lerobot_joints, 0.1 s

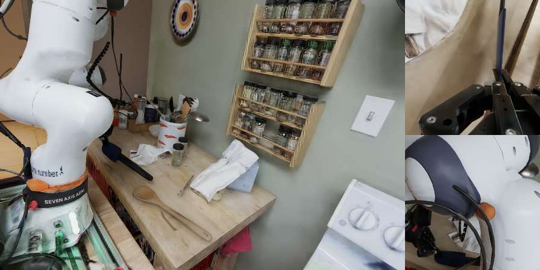R joints 36 12 29 -137 -26 112 -34, 208 286 81, 8 -59 -80, -89 -40 21, 5. Camera -82 -529 495, 69 63 -36, 71 -68 18
{"j1.pos": 35.9, "j2.pos": 11.7, "j3.pos": 29.4, "j4.pos": -137.0, "j5.pos": -26.2, "j6.pos": 112.3, "j7.pos": -34.1, "grip.pos": 5}

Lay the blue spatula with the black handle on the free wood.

{"j1.pos": 36.1, "j2.pos": 12.4, "j3.pos": 28.8, "j4.pos": -138.9, "j5.pos": -29.0, "j6.pos": 115.4, "j7.pos": -30.9, "grip.pos": 0}
